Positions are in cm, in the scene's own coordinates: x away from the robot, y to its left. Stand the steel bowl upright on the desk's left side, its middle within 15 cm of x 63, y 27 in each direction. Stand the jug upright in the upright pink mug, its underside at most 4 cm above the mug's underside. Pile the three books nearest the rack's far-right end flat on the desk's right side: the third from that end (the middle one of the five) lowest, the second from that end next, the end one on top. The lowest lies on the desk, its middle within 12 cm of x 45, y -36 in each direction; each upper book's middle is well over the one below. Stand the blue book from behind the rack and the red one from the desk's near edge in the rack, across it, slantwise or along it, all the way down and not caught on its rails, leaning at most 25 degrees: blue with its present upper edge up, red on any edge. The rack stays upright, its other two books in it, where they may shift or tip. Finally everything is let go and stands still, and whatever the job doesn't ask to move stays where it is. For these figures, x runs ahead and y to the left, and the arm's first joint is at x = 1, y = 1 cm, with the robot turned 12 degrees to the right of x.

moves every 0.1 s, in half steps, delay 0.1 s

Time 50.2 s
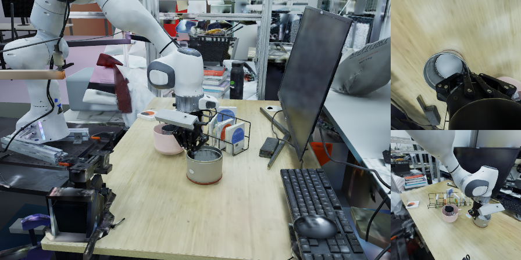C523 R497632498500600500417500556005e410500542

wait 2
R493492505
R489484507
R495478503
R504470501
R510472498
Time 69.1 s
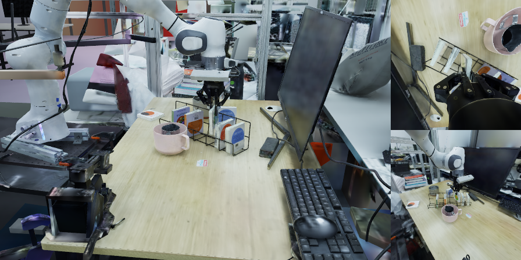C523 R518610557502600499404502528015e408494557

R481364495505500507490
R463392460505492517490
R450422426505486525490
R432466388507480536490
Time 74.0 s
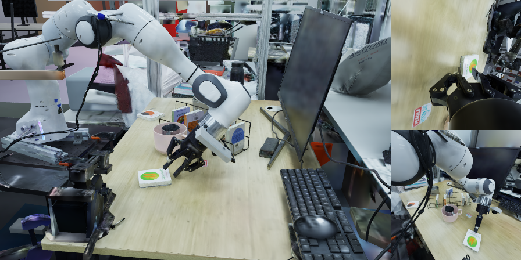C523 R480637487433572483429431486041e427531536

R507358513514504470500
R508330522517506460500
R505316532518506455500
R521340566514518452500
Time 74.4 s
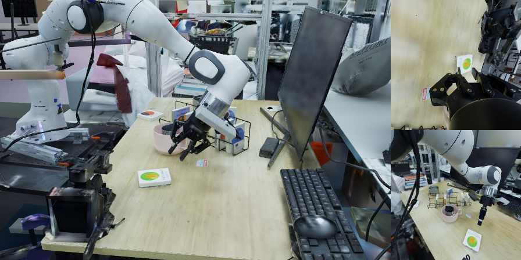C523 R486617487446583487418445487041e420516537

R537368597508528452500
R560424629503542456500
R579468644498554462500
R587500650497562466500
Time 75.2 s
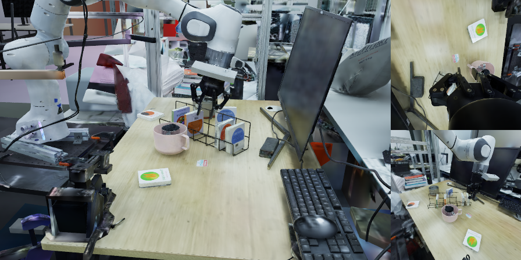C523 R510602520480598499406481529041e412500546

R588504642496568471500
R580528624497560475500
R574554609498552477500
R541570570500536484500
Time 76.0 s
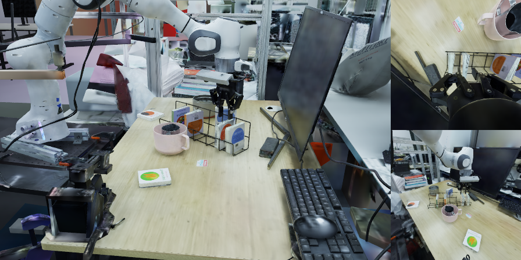C523 R528615547500600499425500566041e417504555

R500496500
R500494503
R500494503
R499494504
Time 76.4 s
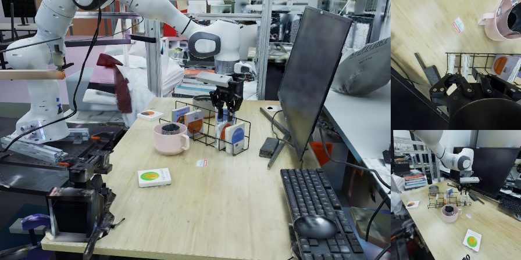C523 R528616547500600499426500567041e417504555

R499494502
R499494502
R499496502
hold
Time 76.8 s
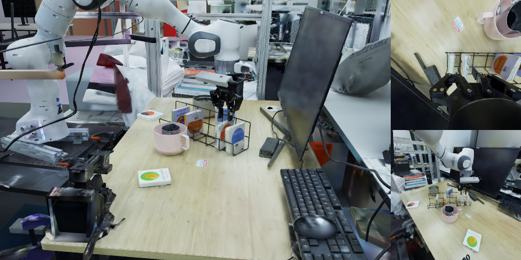C523 R528615547500600500427500568041e417504555

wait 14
R503502503500502500500
R505504507498504499500
R508516506
R509528505
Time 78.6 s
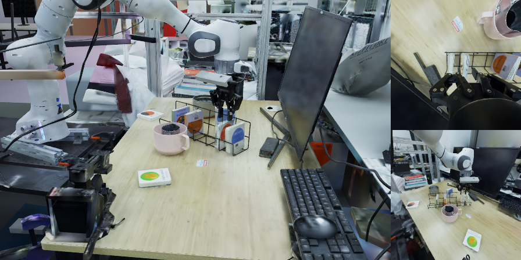C523 R528615548500600501427499568041e417504555

R510536503
R512542502
R514544501
R514544501
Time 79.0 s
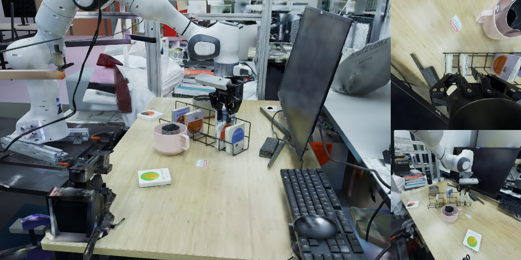C523 R527618548499600501427498569041e418505554

R512542502
R507540501
R508530499
R510522498
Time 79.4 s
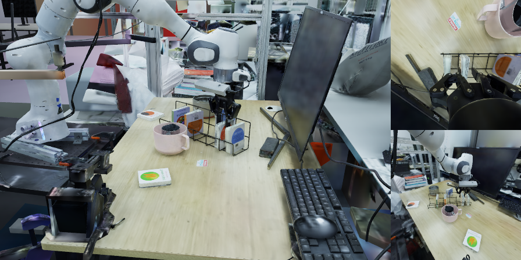C523 R527623548499600501427498569041e419506554

R513514497
R515510497
R515510497
R515510497
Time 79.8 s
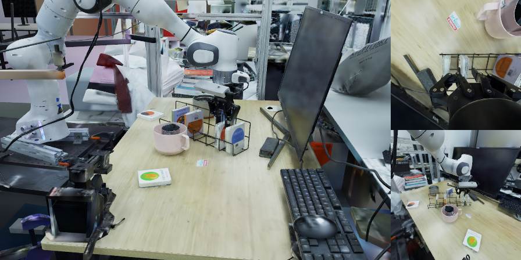C523 R526624549499600502427498569041e419506554

R513510497
R509508495
R507504495
R504500495
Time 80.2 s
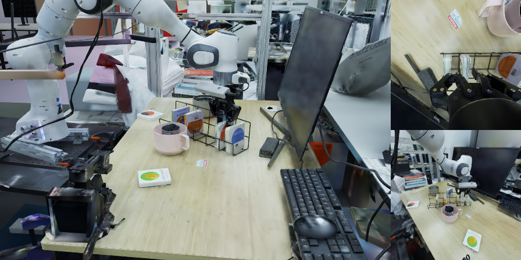C523 R528626548500600500428500569041e420507555

R504498498
R504498498
R504498498
hold
hold
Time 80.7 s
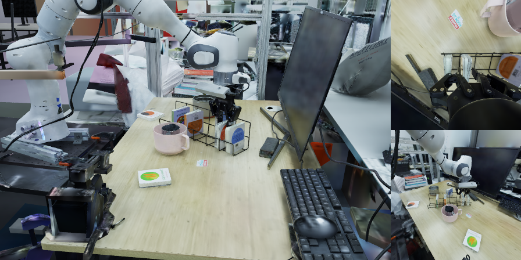C523 R528625548501600500428501569041e420507555

hold
hold
hold
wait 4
R497498500500500503460
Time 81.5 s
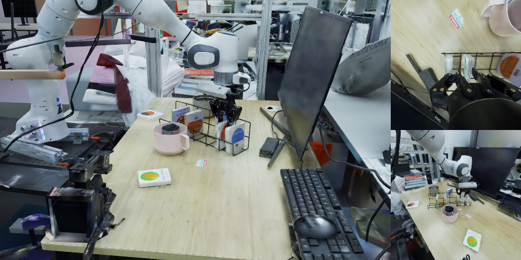C523 R528626548501600500428501569041e420508555

R497498500500500503460
R497498500502500501462
R499500502502500501472
R499500502500500500481
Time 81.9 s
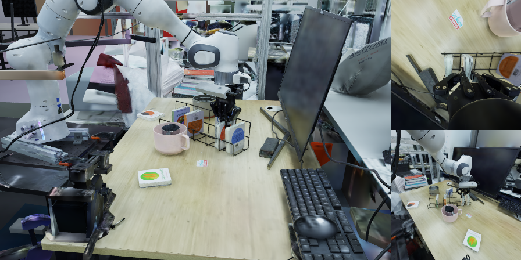C523 R528625548500600500428500569019e420507555

R499500502500500500482
R499500502500500500482
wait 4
R493476502
R487452503
R487426503
R490404502
R490382502
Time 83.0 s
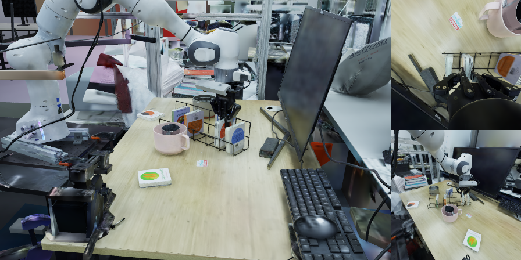C523 R528620548500600499428501569019e418505555

R493372502
R492364501
R490362500503504500490
R475384477497526495490
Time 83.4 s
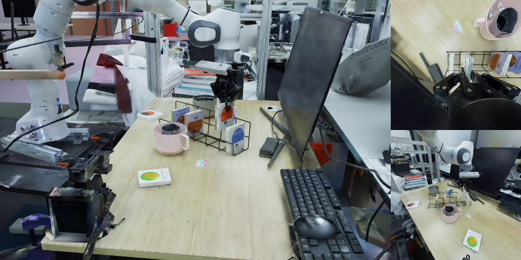C523 R528602547500600498428501569019e413499556

R460406454491550492490
R440448428483574489490
R424482410476588488490
R411502404472596487490
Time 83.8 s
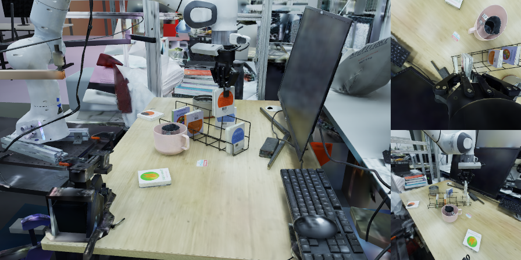C523 R524591538501600491452509587019e408494557

R405512405470598486490
R402512408468600489490
R401508406467600493490
R401506409467600496490
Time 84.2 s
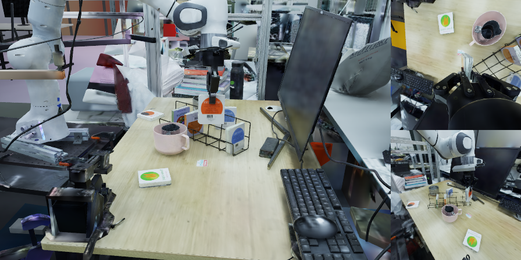C523 R512594523495596474501526597019e403491559

R398504409467600502490
R397504408469600506490
R400506408468600510490
R406510406472600516490
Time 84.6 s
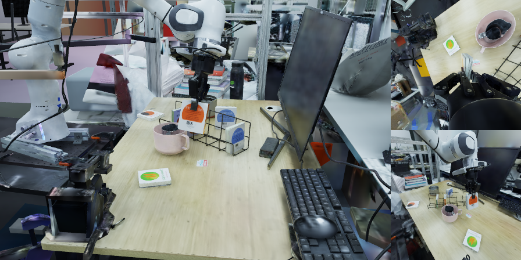C523 R496595509476591467546541579019e404491558

R416514403474600520490
R425524405477600525490
R430534409480600525490
R441560421483584525490
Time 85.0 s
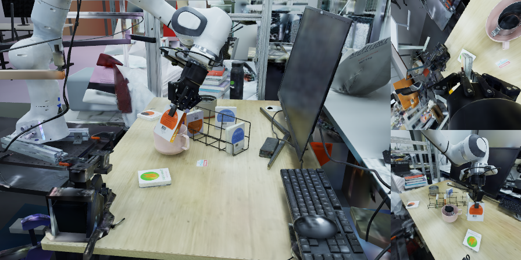C523 R480596494449582473571557541019e411498555

R449582430487568523490
R461604453491544521490
R469616472495526519490
R479604488497514513490
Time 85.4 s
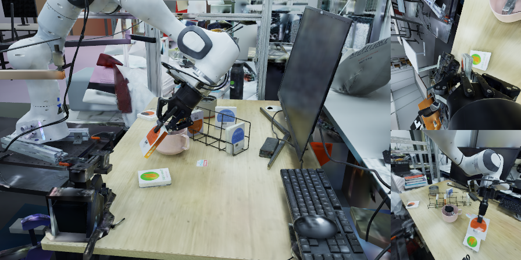C523 R472607485435575483572567519019e419508550

R486588499498508509490
R494564501500506503490
R503548500
R504540501
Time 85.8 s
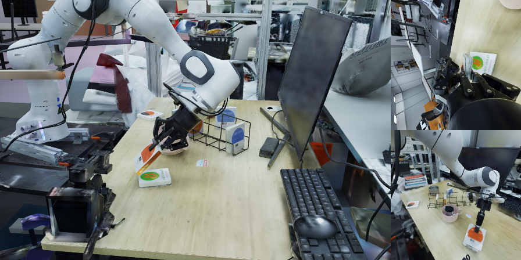C523 R468620485429568484567573515019e425516548

R504540501502502494490
R504532501502502494490
R503524503502502494490
R505518504502502494490
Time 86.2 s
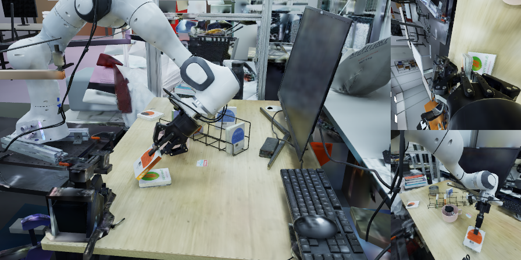C523 R467624485429568484567573514019e426518548

R506512502502502494490
R506510502502502494490
R506510502502502494490
R503510503502502494490
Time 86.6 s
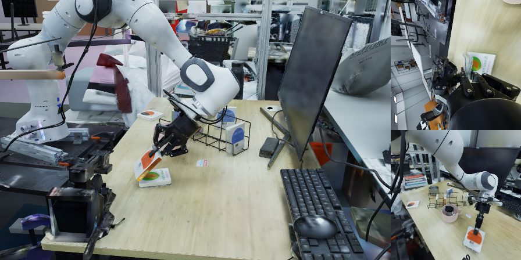C523 R468624485429569484567572514019e426519548

R502508501
R497504500
R496502499
R494500501
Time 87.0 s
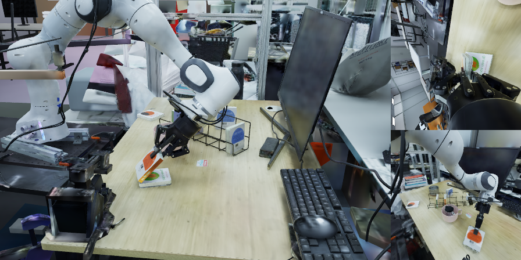C523 R469625485430570485569571514019e426519548

R496500502
R497498503
R500496503
R500496503
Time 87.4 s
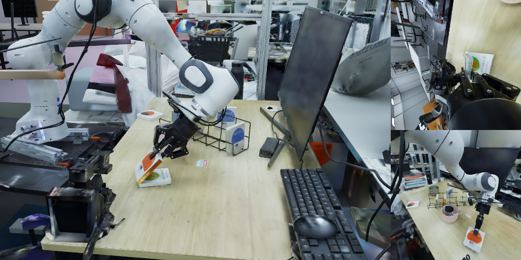C523 R468626485430570485569571514019e426519547

R500496503
R500496503
R500496503
R499496502
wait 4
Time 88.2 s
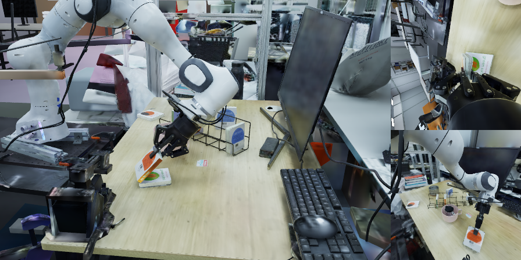C523 R468625485431570485569571514019e425518547

hold
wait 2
R514516499500500500522
R527532499500500500522
R534546499500500500522
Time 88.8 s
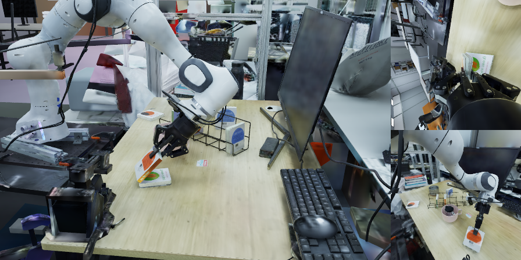C523 R468625485431571485569571515023e426518547

R540560499500502500513
R542562498
R547558499
R551542500
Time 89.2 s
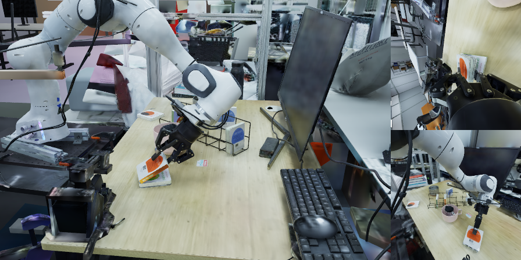C523 R472632487431571486569570515040e428523547

R554528503
R552512506
R551502508499502502500
R539464506502502491500
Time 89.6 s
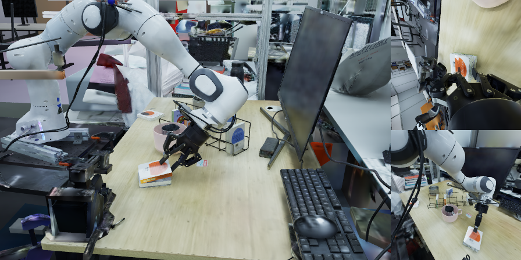C523 R479634488432572485570569515040e430527547

R527432504504502483500
R519384505508504471500
R515346507512502460500
R527334530511512452500
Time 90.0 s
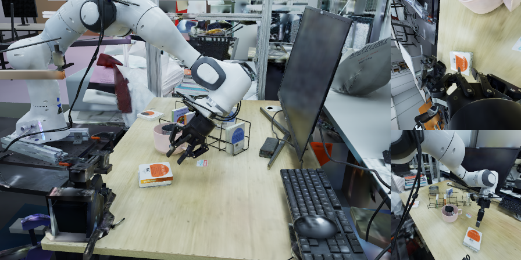C523 R484625488439578485576563515040e427523547

R540338553509520448500
R570390588504536451500
R597440612498552455500
R617492629493562464500
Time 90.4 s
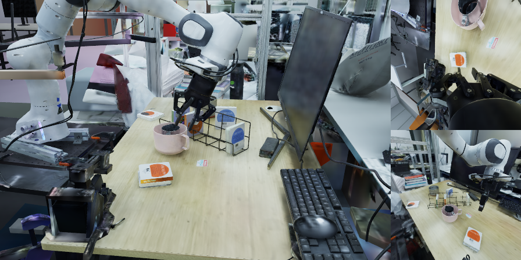C523 R495598497464593496593536502040e417504550

R629524630491568470500
R633534629490570471500
R636534621490572471500
R640530616490572471500
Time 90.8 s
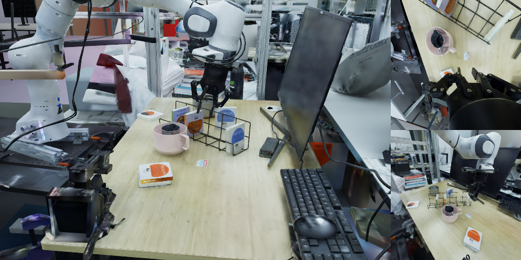C523 R511599515478598501594521473040e416503554

R642528613490572471500
R637550601490564474500
R630574590492558478500
R590592558493540487500
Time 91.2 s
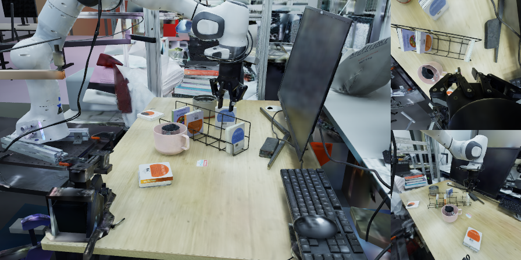C523 R529602534495600502581506441040e419506560

R554600526495524493500
R529576503497512497500
R520546491498506499500
R515522491
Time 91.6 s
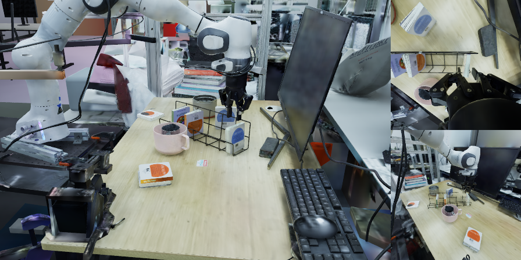C523 R536613540499600501572501431040e424512564

R515510494
R514508496
R513510497
R511510499
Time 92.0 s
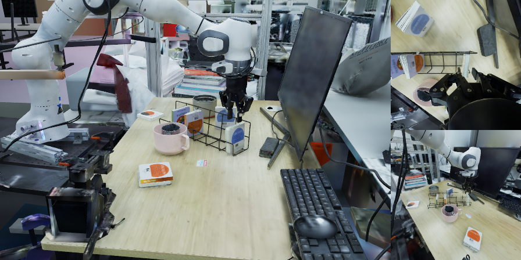C523 R536614539500600501571501430040e424512563

R508512499
R506510499
R503506500
hold
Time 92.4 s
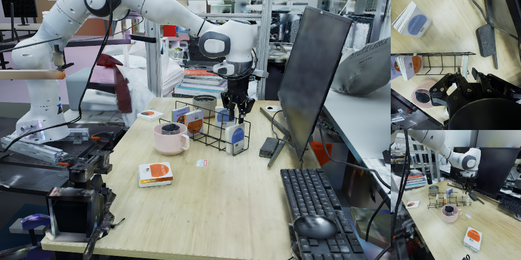C523 R538615539500600500571500430040e425514564

R497496500
R494496501
R494496501
R494498501
